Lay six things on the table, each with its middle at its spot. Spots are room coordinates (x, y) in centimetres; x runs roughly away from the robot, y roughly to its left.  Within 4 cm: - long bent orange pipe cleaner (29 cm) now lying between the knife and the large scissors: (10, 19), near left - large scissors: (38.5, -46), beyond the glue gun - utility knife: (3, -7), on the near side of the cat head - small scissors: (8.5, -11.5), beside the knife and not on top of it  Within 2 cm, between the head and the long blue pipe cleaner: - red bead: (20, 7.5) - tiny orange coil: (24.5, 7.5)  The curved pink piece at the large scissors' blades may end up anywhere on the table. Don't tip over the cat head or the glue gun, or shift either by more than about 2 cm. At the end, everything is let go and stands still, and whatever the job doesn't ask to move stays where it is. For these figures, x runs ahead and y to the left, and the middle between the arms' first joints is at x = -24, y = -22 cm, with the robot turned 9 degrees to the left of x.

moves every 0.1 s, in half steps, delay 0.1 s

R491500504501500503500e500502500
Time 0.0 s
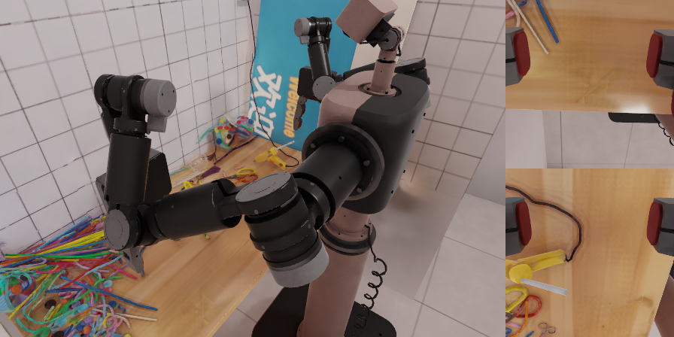C534 R565659551498600499582501443103e566602514 L442656385501600504559496581104e447604352

R463496519507498508500e500502500 L498498504
R429496529511496517500e499506497 L500498504
R401492530512494524500e501510498
R381486522510492528500e501510498
R371478505508492529500e499510497
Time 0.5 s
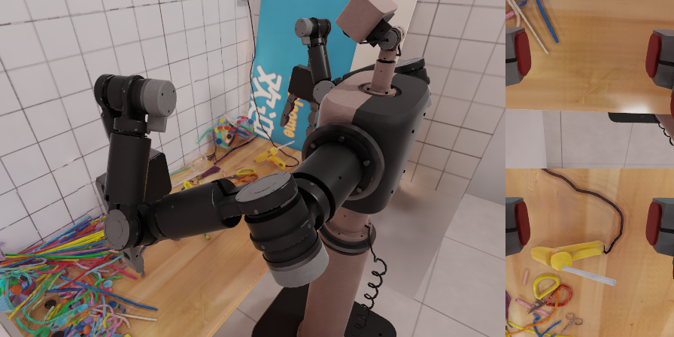C534 R547659556483598505582517446106e566604513 L442656385501600504559496581106e447604352

R373474488503492529500e500510496
R386472477502490526500e500510496
R414474474501492521500e501508498
R451484481498494512500e500502500
R482492495e499498502
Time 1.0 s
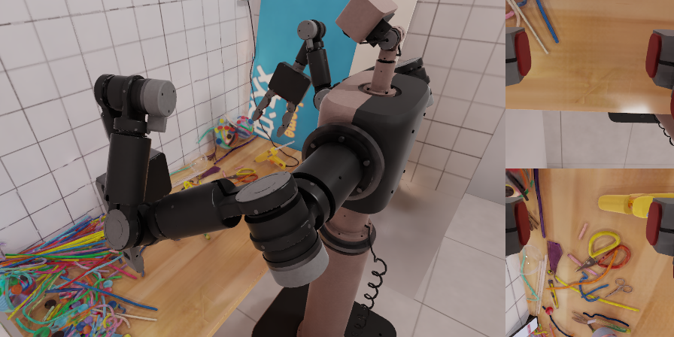C534 R519653551460592505580537452106e566607512 L442656385501600504559496581106e447604352

R495494502
R499496506
R499496506
R500494504
R499496502
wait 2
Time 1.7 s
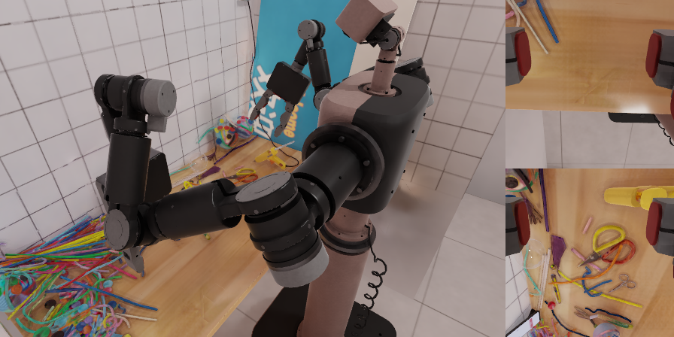C534 R517653550459591504580538453106e567608512 L442656385501600504559496581106e447604352

R495504504e502506501
R481514510500506504500e506520505
R465528516494512511500e515540510
R453542516490514515500e524554515
R447552511486516518500e535568516
R441562497484518519500e545580514
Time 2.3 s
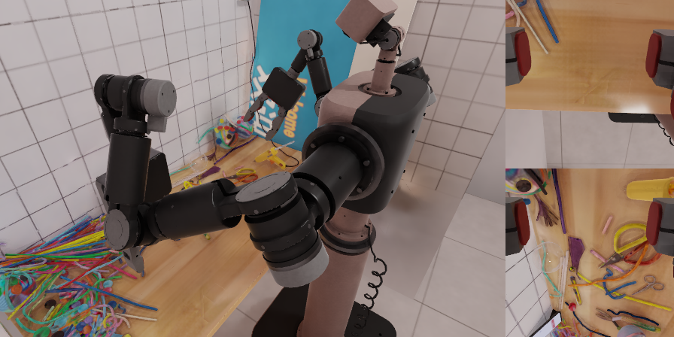C534 R507659553451587503571542444106e571617514 L442656385501600504559496581106e447604352

R440566480476518519500e555584511
R448568457469516520500e565584509
R460566434463516519500e574584505
R468562414458514516500e580576498
R481556398455512513500e581566497
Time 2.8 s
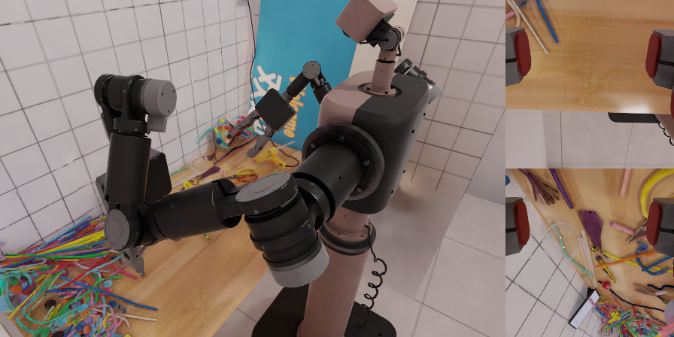C534 R492674542433574490551535422106e587638517 L442656385501600504559496581106e447604352

R491542392454510510500e579554496
R504534392454506506500e571544494
R509524408461506502500e557530494
R510516429470504501500e544522493
R509510457482502500500e526512498
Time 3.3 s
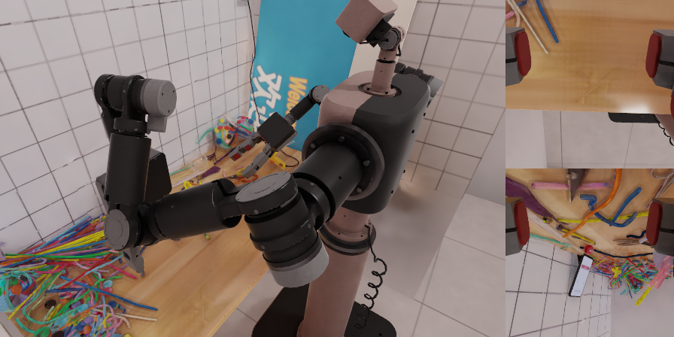C534 R490682514426559467542502409106e606650515 L442656385501600504559496581106e447604352

R505504487e509504500
hold
hold
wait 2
R495502497500500500460
R488508492500500500460
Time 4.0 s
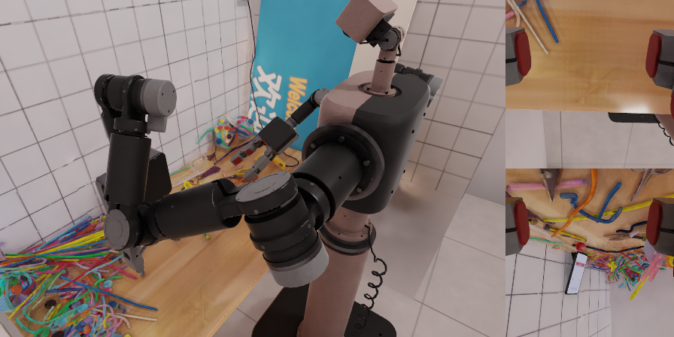C534 R490683512426558466542500409087e608652515 L442656385501600504559496581106e447604352

R491506495501500498460
R492506494500500500463
R488508492
R492506494
R489506494
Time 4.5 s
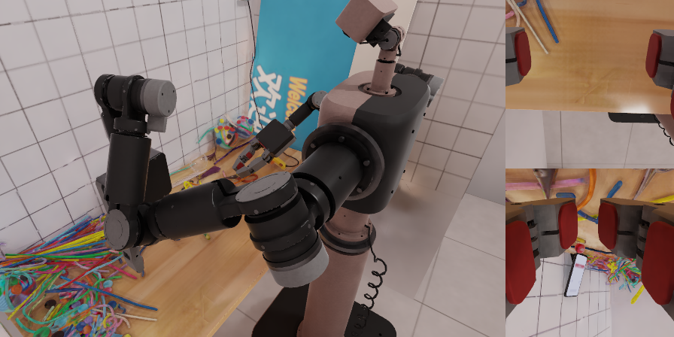C534 R488685510426558466542499409022e607652513 L442656385501600504559496581106e447604352

R486508493
R492504494
R492504494
R488508492
R492506494
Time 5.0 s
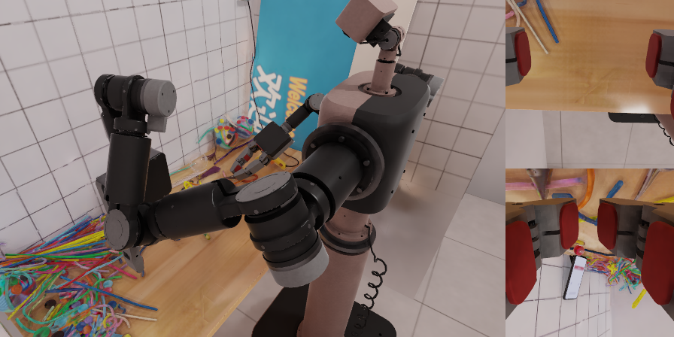C534 R485687508427559466542499409022e606652512 L442656385501600504559496581106e447604352

R491506495
R488508494
R492504494
R497508496
R498512499
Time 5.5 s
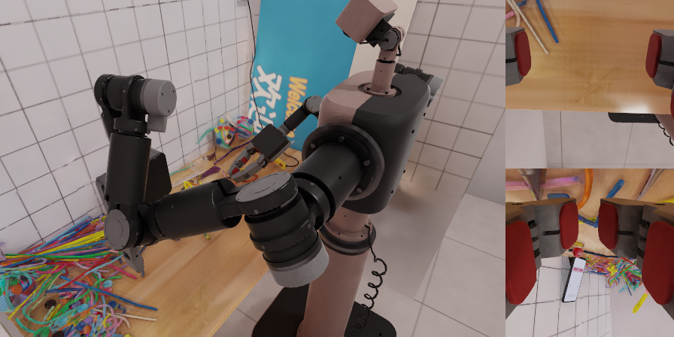C534 R483688507426558466542499409023e605652511 L442656385501600504559496581106e447604352

R500512500
R500512500
R500512500
R501510498
R501508498
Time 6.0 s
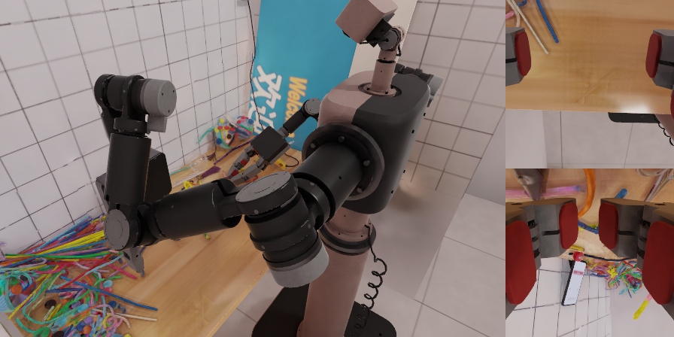C534 R483691507426559466542500409024e606652511 L442656385501600504559496581106e447604352

R500504500
R500504500
R500506500
R500506500
R500506500
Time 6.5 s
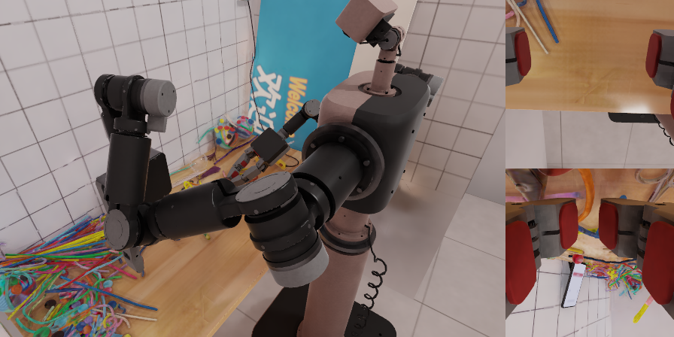C534 R483693507426559466542500409024e606652510 L442656385501600504559496581106e447604352

R500506500
R500504500
R500504500
R502504501
R504504502
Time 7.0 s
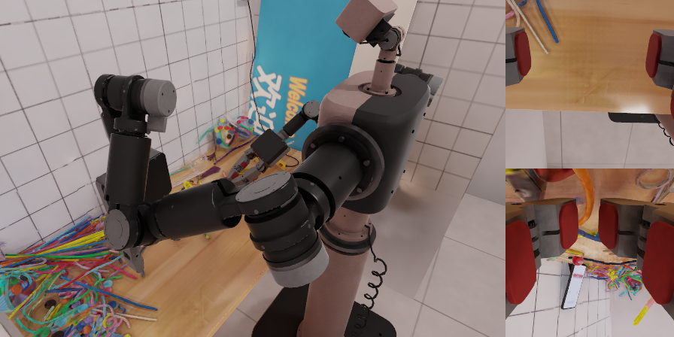C534 R483694507426558466542500409024e607652510 L442656385501600504559496581106e447604352

R504504502
R504504502
R504502502
R504504502
R504504502
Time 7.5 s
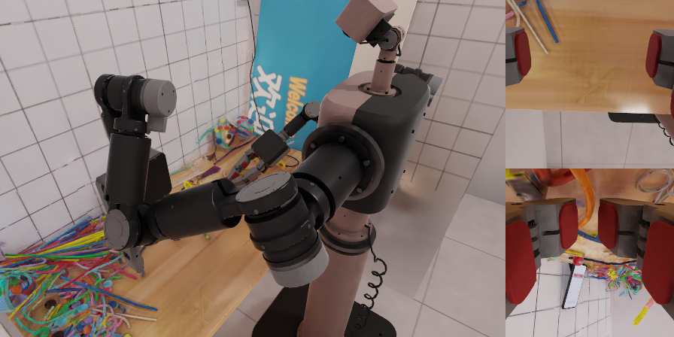C534 R483694507426558466542500409023e607653510 L442656385501600504559496581106e447604352

hold
hold
hold
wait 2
R498500499501500498486
R496500498501500498486
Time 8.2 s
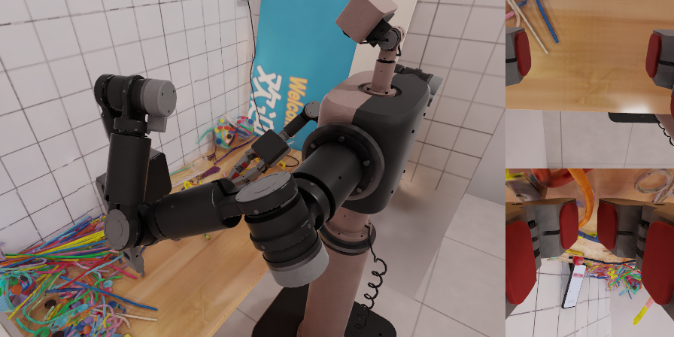C534 R483695507426558466542500409016e608653510 L442656385501600504559496581106e447604352

R496500498
hold
hold
hold
R498500499500500500505
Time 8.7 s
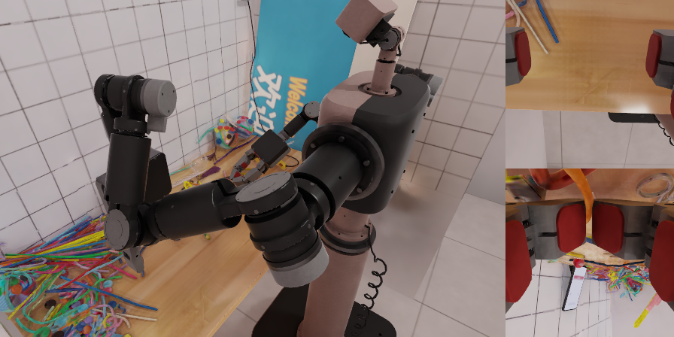C534 R483695508426559466542500409007e607653510 L442656385501600504559496581106e447604352

hold
R500496500
R500492500
R500484500
R500478500
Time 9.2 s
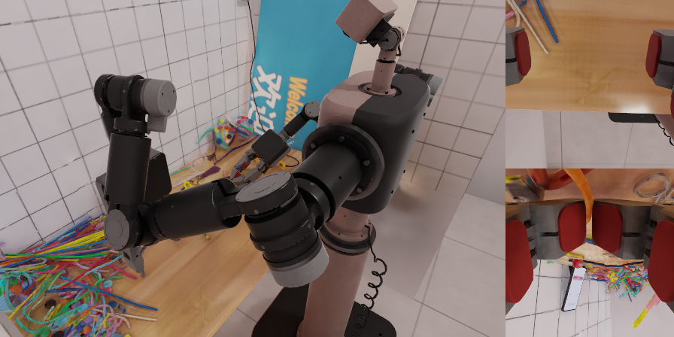C534 R484695507427559466542499409007e607652511 L442656385501600504559496581106e447604352

R498462499
R498448499
R497446501
R497448501
R497470501
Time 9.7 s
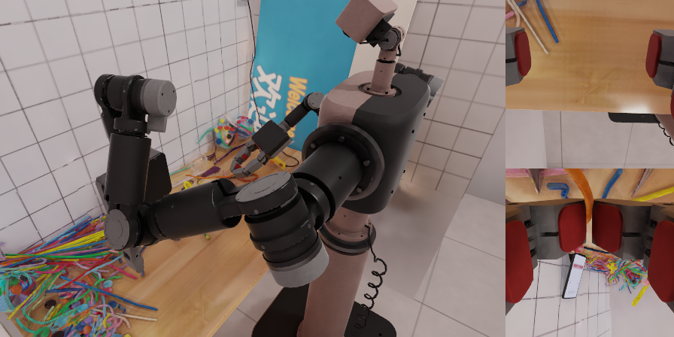C534 R484682507427559466542499409007e604651512 L442656385501600504559496581106e447604352

R497492501
hold
hold
R498502499e503502499
R496504495496504500500e507504495
R494508490488512498500e512510486
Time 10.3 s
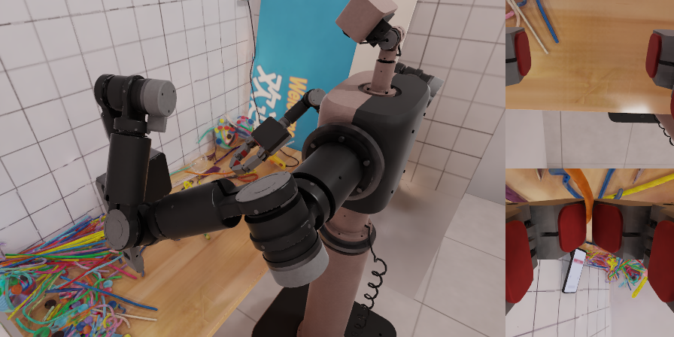C534 R483681507427559466541499409007e603650513 L442656385501600504559496581106e447604352

R491514486483516498500e518514478
R490514481479520498500e524516472
R490514477474524498500e527518465
R490512472471526499500e533520458
R489506469466530500500e536518456
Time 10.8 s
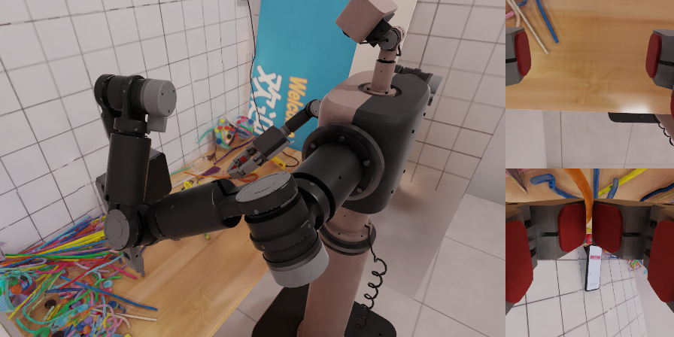C534 R480684503421553469523480405007e609654506 L442656385501600504559496581106e447604352

R490500468461530502500e541516451
R492498467459530501500e540514449
R494490468456532502500e545510444
R496478469454532506500e547508443
R499470472452532507500e548504442
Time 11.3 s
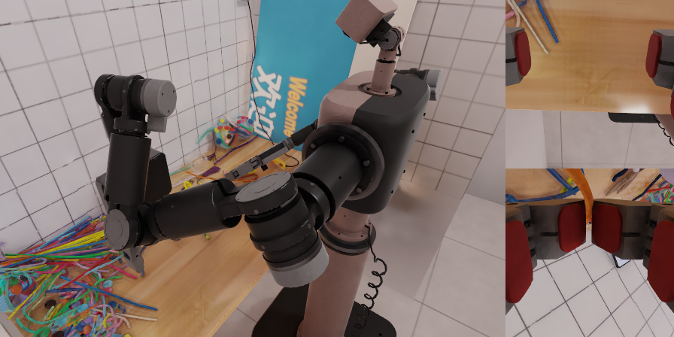C534 R477682496412541477496444417007e619658492 L442656385501600504559496581106e447604352

R504466475451530508500e545498442
R507460481452528511500e545494442
R511456488452526511500e544490446
R514452494452524509500e540488449
R516452499456522511500e537486454
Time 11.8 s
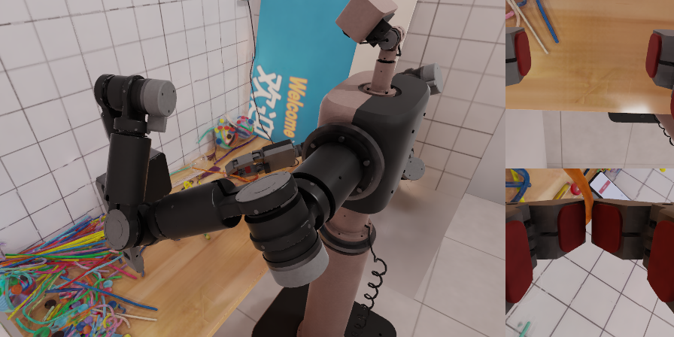C534 R479670491404524488484412455007e631657477 L442656385501600504559496581106e447604352

R516454504460522513500e535484458
R517460506463518510500e531484462
R517464506470514509500e523486469
R514468507476512508500e517488475
R511478506483508507500e512490481
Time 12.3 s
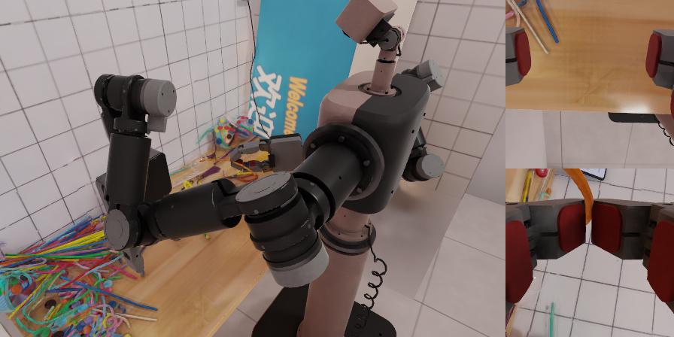C534 R483658494401511499489401490007e639653467 L442656385501600504559496581106e447604352

R505488503491504504500e506494489
R502496501e501498498
hold
hold
hold
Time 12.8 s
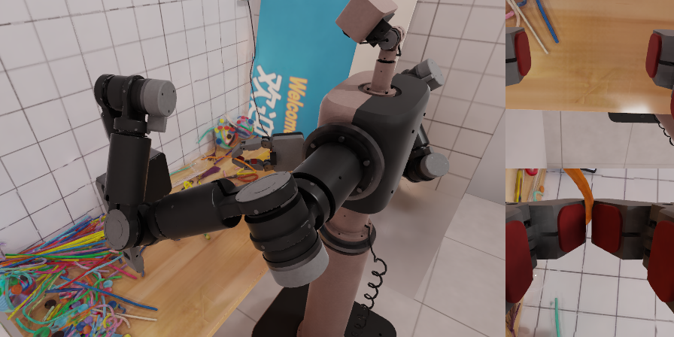C534 R484656494400509502491400497007e641651465 L442656385501600504559496581106e447604352

hold
L503504515504498500500e501506503
L515514562514496498500e506518510
L530524617525492495500e513534518
L541524656536490492500e520546526
L551514675541490490500e526554527
L554496674544490489500e529554526
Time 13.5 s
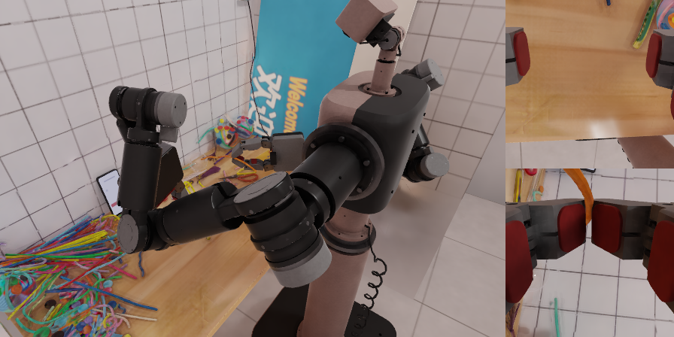C534 R484655494400509502491400497007e641651465 L449660414504596527553475581106e450611356

L548482655542490488500e530550520
L541476620534492491500e526540516
L527484570521496495500e518524509
L510494525506500497500e507508504
L503500504
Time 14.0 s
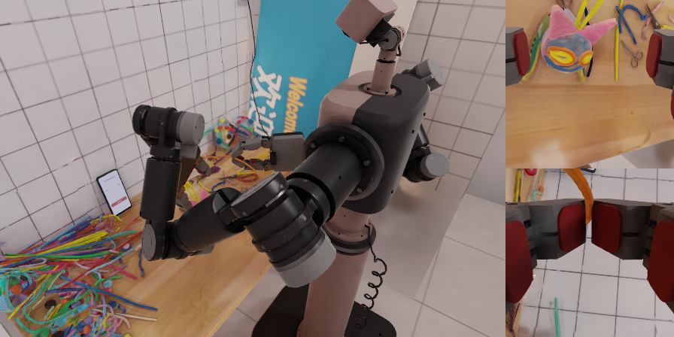C534 R484655494400509502491400497007e641651465 L459656446508583554545448573106e456622360

hold
hold
hold
L506502510504498497500e504506500
L521504533507496490500e514522503
L540508561513494480500e528536510
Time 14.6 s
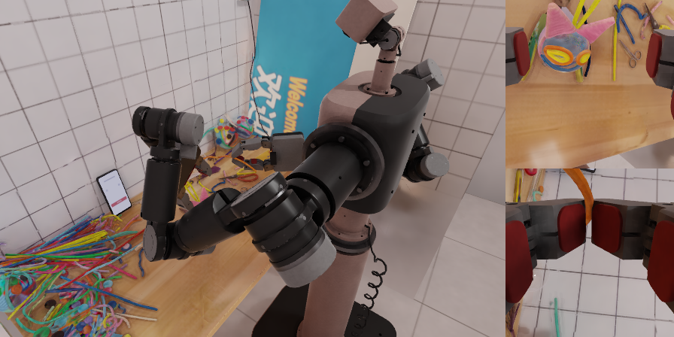C534 R484655494400509502491400497007e641651465 L460656448510582556543446572106e458624361

L557510586520490470500e545554510
L562510602526484462500e560568506
L558506609528478458500e573572506
L548502608527474456500e583570505
L531502601527470456500e591564502
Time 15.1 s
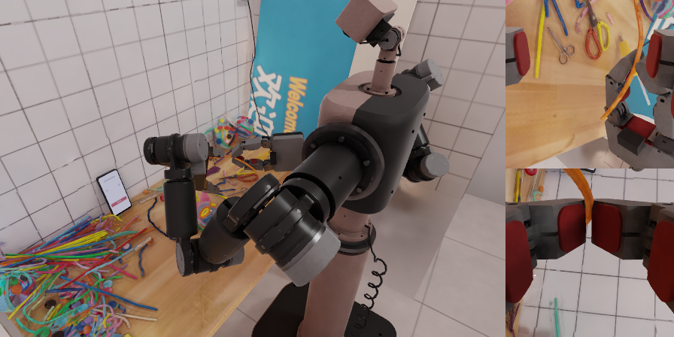C534 R484655494400509502491400497007e641651465 L474657474523562575511422561106e472638363

L516508587525468456500e598560497
L500514570521466459500e599548495
L483516554518466464500e594538492
L478520538516470470500e585526492
L477524522513472475500e573518493
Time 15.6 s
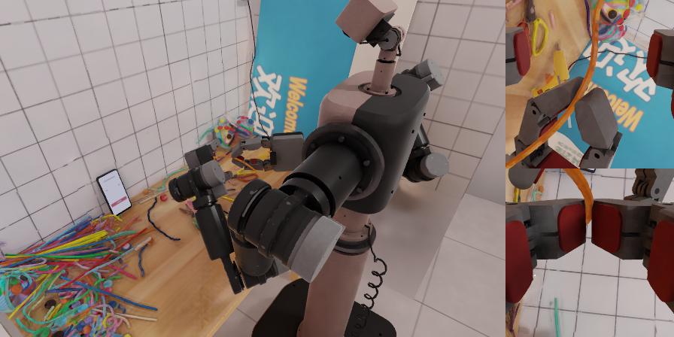C534 R484655494400509502491400497007e641651465 L474659494514536592465415539106e496651362

L480522512506480483500e556512493
L487514504503488490500e528504499
L497504501e513502497
hold
hold
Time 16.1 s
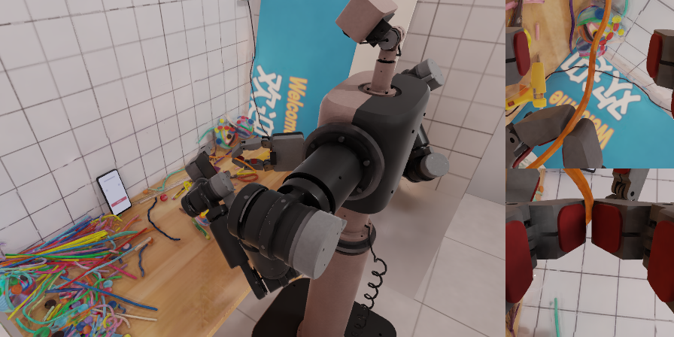C534 R484655494400509502491400497007e641651465 L469662497505530595451418528106e507654361

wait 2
L503500504502500501460
L505498507501500503460
L505498507501500503461
L505498507502500501466e481506481
L506500505e476506476
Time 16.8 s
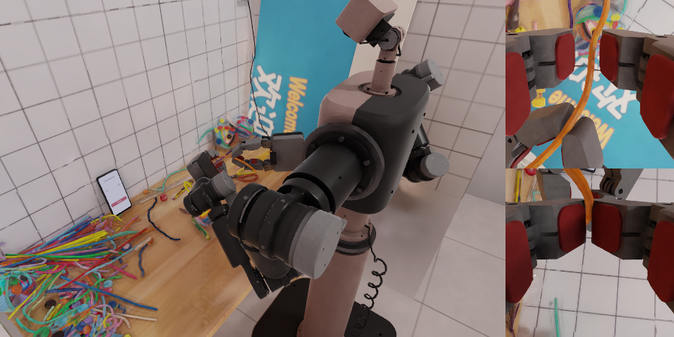C534 R484655494400509502491400497007e641651465 L471661498505529596451417527028e508654361

L504500505500502504500
L503500504
L503500504
L503498504
L503498504502500501500e490504488
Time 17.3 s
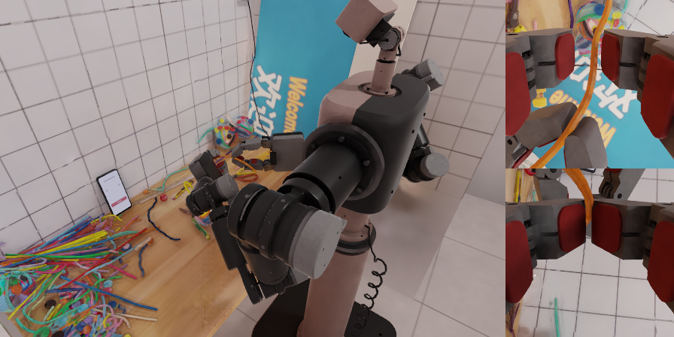C534 R484655494400509502491400497007e641651465 L472662499505529596452417528029e505655359

L503500504e488504485
L503502504
L503500504
L503498504501498503500
L503498504
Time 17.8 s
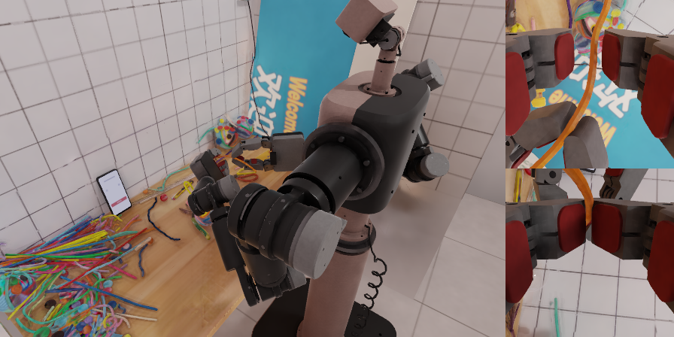C534 R484655494400509502491400497007e641651465 L472661501503528596454415526029e503655357

L504498505e488502492
L503500504e483502489
L504504502
L501500503502500501500
L502500501502500501479
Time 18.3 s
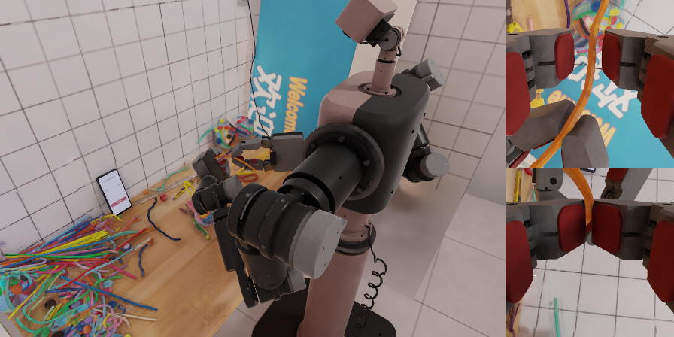C534 R484655494400509502491400497007e641651465 L473661502503527596454415526029e503655357

L503502499500502500480
hold
hold
hold
hold
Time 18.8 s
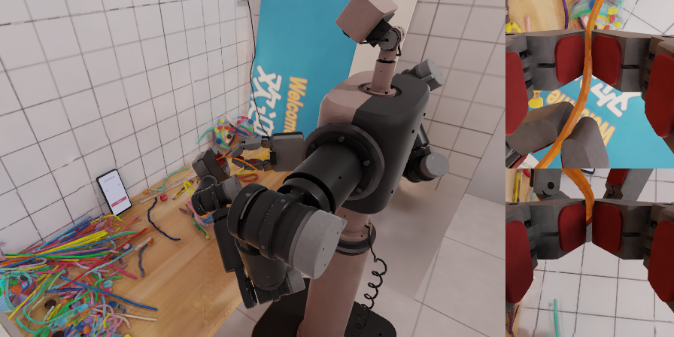C534 R484655494400508501492400497007e641651465 L473661502504527596454415525007e503655356

hold
hold
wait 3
R502500501500500500540
R501498503500500500540
R503494504500500500540 L496496498
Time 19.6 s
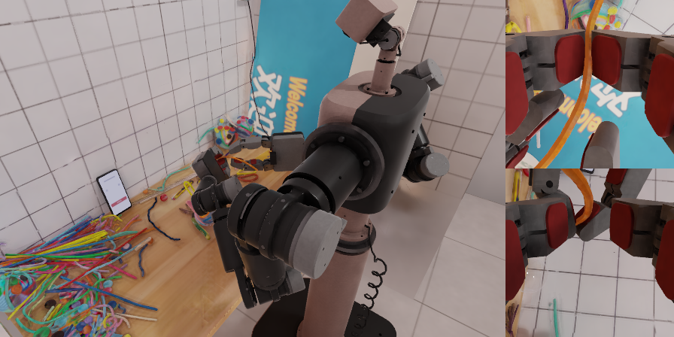C534 R484655494400508502492400497040e641652465 L473661502504527596454415526007e502655356

R504492505500500500540 L496494495
R508486511500500500540e509508522 L493488492
R512480515500500500525e512512529 L490482488
R512476515501500498508 L489480486
R513474518 L488478485
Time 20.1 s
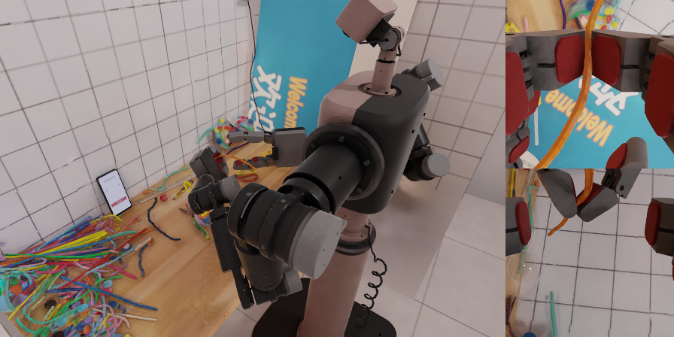C534 R486652497400509502491400497106e643653469 L471658500504527596454415526007e501655356

R512476515e521516556 L489480487
R510484512 L490482488
R504494505 L495490493
hold
hold
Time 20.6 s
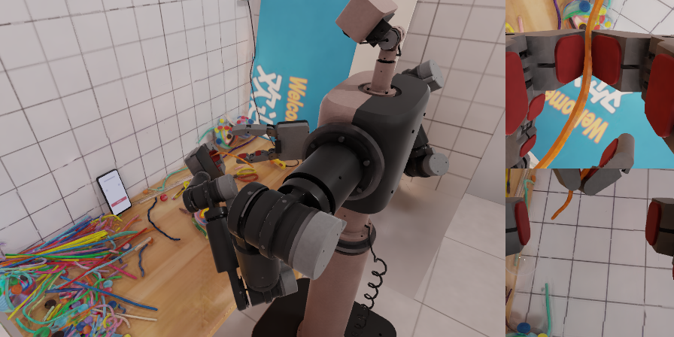C534 R488647501400509502490400498106e645655478 L469654497504527596455415526007e498655355

hold
L500500500499500502500e502500501
L503502499499502506500e499500502
L507504499497506510500e492498503
L510508498496510516500e487496504
L510510498496512521500e482494504
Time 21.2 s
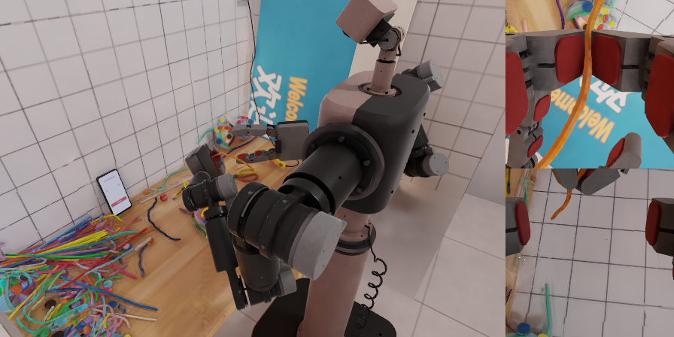C534 R488647501400510502490400497106e645655478 L470655496505528596460413528007e497654355

L512514495494516524500e477492506
L514514494493520530500e472490506
L514514491492520532500e469488507
L515514488493524535500e468486506
L515516483493526539500e465484507
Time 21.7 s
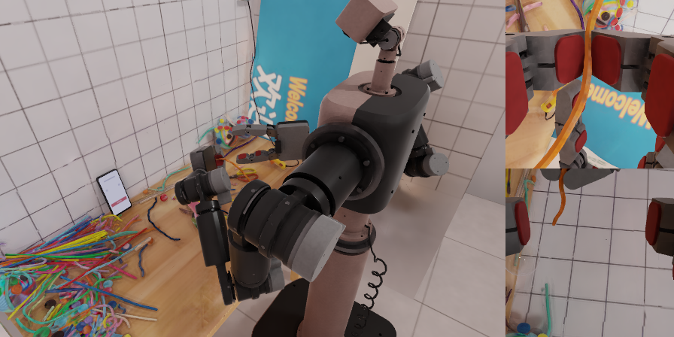C534 R488647501400510502490400497106e645655478 L474659495513536592491408538007e490652357

L513516480493528539500e463482506
L512518477494532542500e461480507
L509516473495534545500e461478507
L508514468495536545500e459476506
L505514464496536543500e460474504
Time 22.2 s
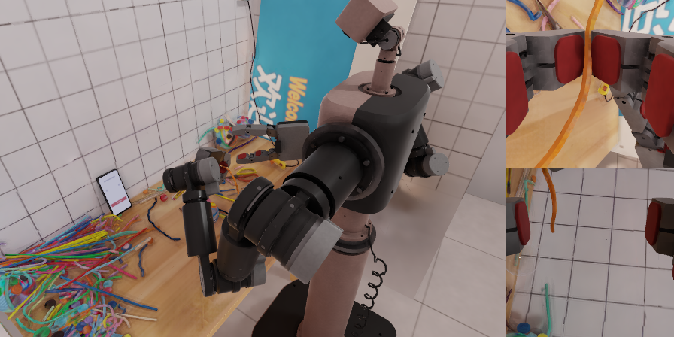C534 R488647501400510502490400497106e645655478 L478664488523549584539416538007e480647358

L502514461498538544500e461472502
L500510457498540544500e460470504
L495510453496540543500e461466505
L493508452499542542500e462466503
L492502451499542540500e466466500
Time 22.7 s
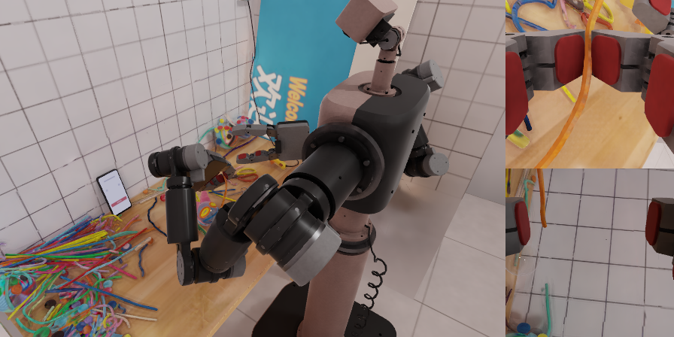C534 R488647501400510502490400497106e645655478 L479667476531563572580443516007e469639359

L489500447499540538500e466466500
L489498447500540536500e469466500
L487498446500540534500e471466499
L485496450501540530500e474466498
L485494450500538527500e476466499
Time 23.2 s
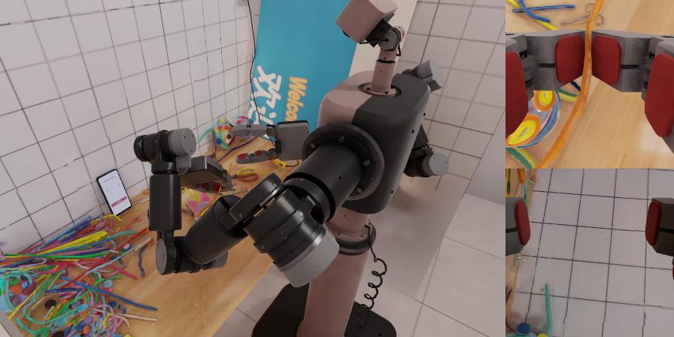C534 R488647501400510502490400497106e645655478 L477667461534574559594473480007e461630359

L486492452501534525500e479470498
L487492455501532523500e482474495
L487494460501530521500e484476496
L487494464500524518500e486478497
L489492469500520513500e488482496
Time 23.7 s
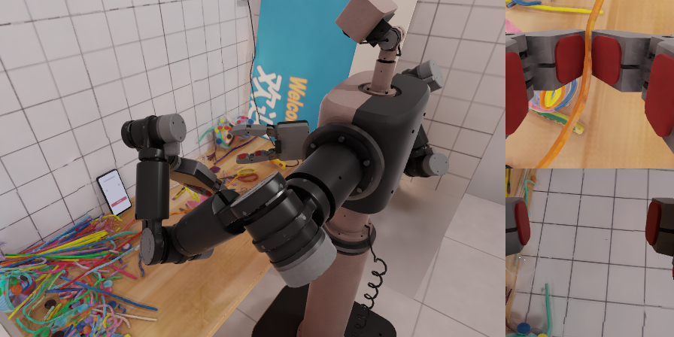C534 R488647501400510502490400497106e645655478 L474666449534581548587493451007e456622358

L490494475501518512500e492484498
L493496483500512509500e494490499
L496498491500506504500e497494501
Le498498499
hold
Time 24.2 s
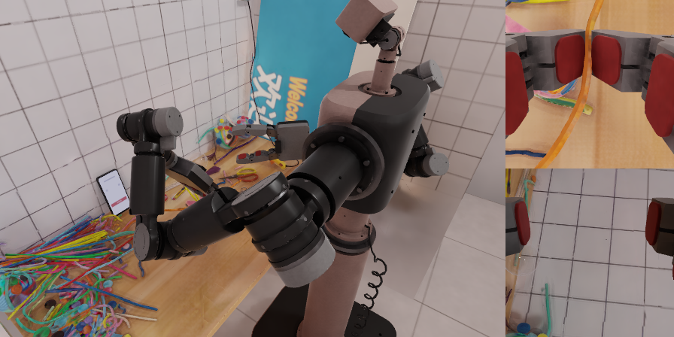C534 R488647501400510502490400497106e645655478 L473664444533583545580500441007e454619358

hold
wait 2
L498506495e499500497
L490518484498504499500e497502487
L479530471497506496500e496504478
L469542459497506496500e494506468
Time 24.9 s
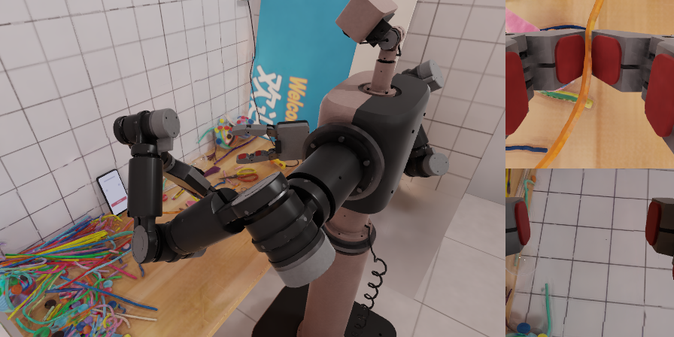C534 R488647501400510502490400497106e645655478 L470668441535583543578499438007e453619354

L465550446497508496500e493508458
L461554435498508495500e493506452
L457556431499506493500e494504445
L457554426501506494500e495502444
L458548424505506496500e498502443
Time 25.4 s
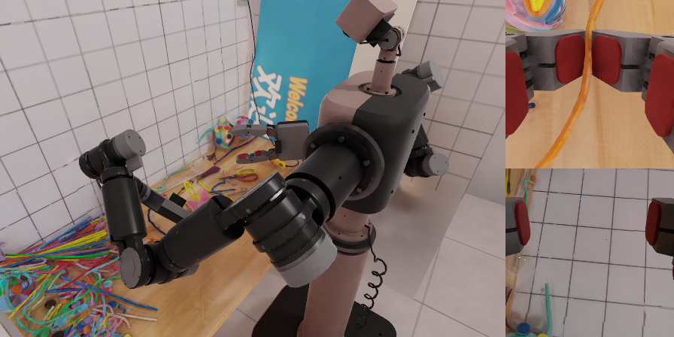C534 R488647501400510502490400497106e645655478 L461680425542582539573495432007e452621343

L459542427507504495500e499500445
L459536431506502497500e502496449
L464530439505500498500e501496455
L472524450506500501500e502496461
L479516462504498500500e504498471
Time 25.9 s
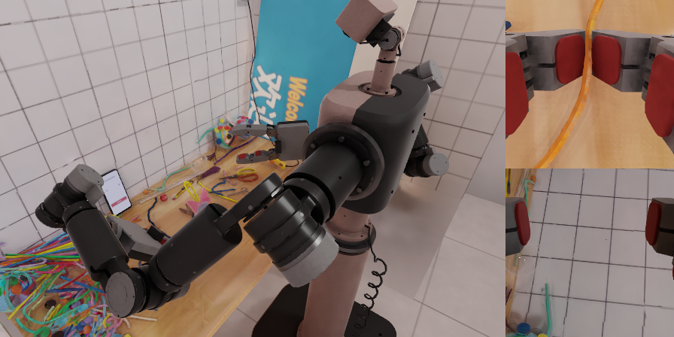C534 R488647501400510502490400497106e645655478 L451691407546578544570499429007e452620330

L487508477e501498485
L495504493e500498496
L499502497
hold
hold
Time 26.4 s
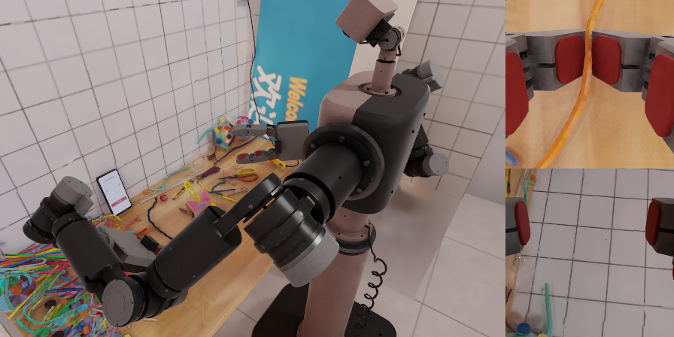C534 R488647501400510502490400497106e645655478 L449692404546577545571499430007e452620327

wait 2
L500510500
L500520500
L500514500
L500506500
L500502500502502501523
L500500500502502501523
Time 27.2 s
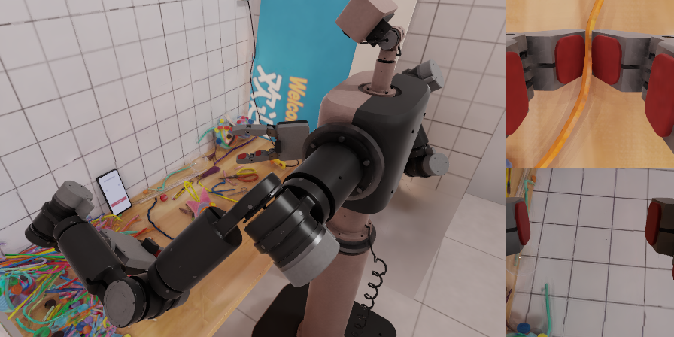C534 R488647501400510502490400497106e645655478 L449694404546577545571499429014e452620327

L500498500500500500507
L500498500
L500490500
L500482500
L500470500500500500540
